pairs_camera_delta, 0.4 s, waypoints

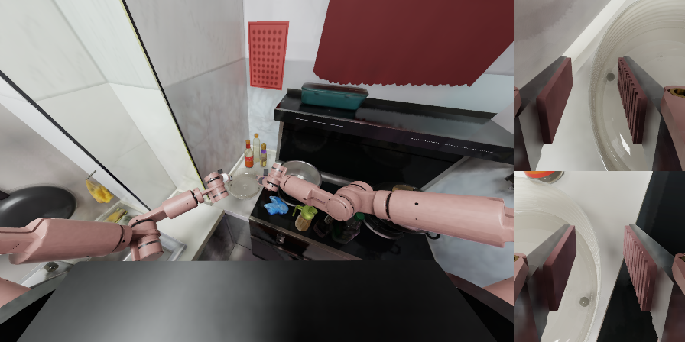R 40 38 899, -5 -7 100, 99 10 5, 31. L -193 57 882, -6 10 99, 96 -26 8, 30. Base. Camera 780, 0 -69 -72

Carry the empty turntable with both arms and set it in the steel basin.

R: position x=-1 y=+1 z=+4 rotation rx=-0.1 ry=+0.0 rz=+0.0 grip=-1 | L: position x=-1 y=+1 z=+3 rotation rx=-0.1 ry=+0.0 rz=+0.0 grip=-1 | base forward=+0 left=+0 turn_left=+0.0
